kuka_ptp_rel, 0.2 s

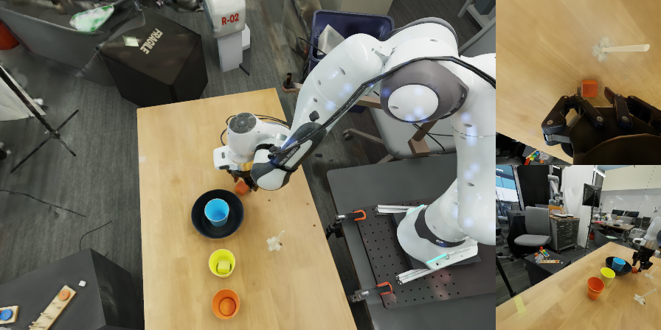R joints -40 37 11 -120 -16 156 -63, 505 -260 41, 1 1 -100, -72 69 0, 60. Camera 546 222 1006, -6 -50 -86, -99 11 0

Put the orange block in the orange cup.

PTP_REL {A1 -0.01, A2 0.07, A3 0.00, A4 0.08, A5 0.00, A6 -0.01, A7 -0.02}
GRIP(60.1)
